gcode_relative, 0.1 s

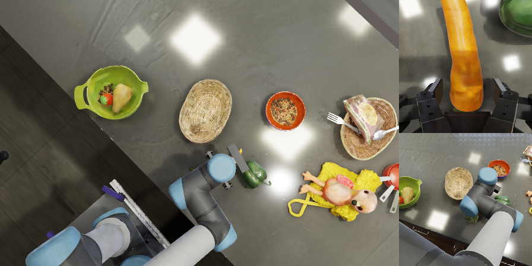R 398 40 34, 0 0 -100, -28 -96 0, 56. Camera 333 63 1367, 9 8 -99, 69 -72 0

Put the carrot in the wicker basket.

G91 G1 X0.3 Y0.3 Z-0.3 A0.0 B0.0 C0.0 S56.2
